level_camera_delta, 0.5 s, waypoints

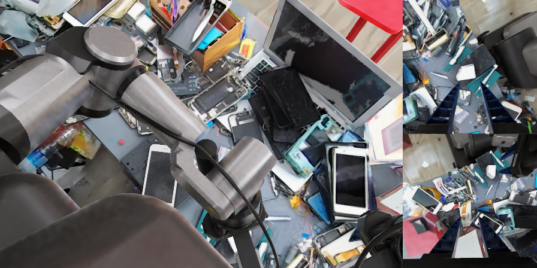R 279 679 0, -12 99 -6, -47 0 88, 39. L 69 819 41, 10 96 -25, -95 2 -32, 45. Camera 912, 0 95 30, 100 0 0

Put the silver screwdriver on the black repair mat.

R500500500500500500501 L460503499528564502499
